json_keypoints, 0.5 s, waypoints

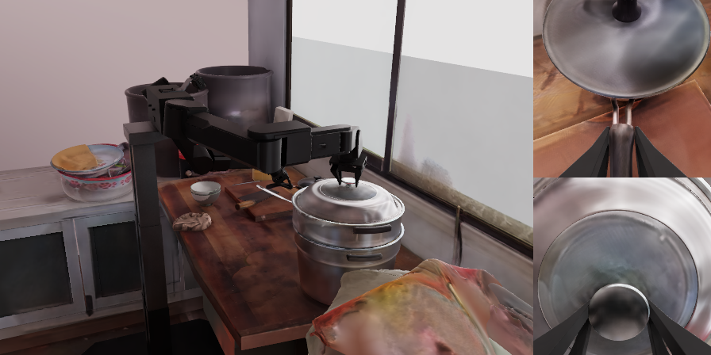R 457 -441 371, 19 18 -97, 71 -71 0, 50. L 586 281 82, 63 -22 -74, -32 -95 0, 24. Camera -326 -1710 923, 35 87 -34, 93 -37 0
{"right": {"points": [434.6, -463.0, 487.1, 432.6, -416.5, 371.1, 481.7, -465.7, 371.4]}, "left": {"points": [509.4, 307.3, 170.9, 578.7, 260.7, 81.9, 592.5, 302.1, 81.8]}}

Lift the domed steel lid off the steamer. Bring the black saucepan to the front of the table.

{"right": {"points": [427.4, -454.7, 520.2, 440.0, -422.6, 404.4, 460.1, -442.1, 404.6]}, "left": {"points": [504.4, 305.7, 202.3, 579.3, 270.1, 115.0, 585.7, 289.0, 115.1]}}
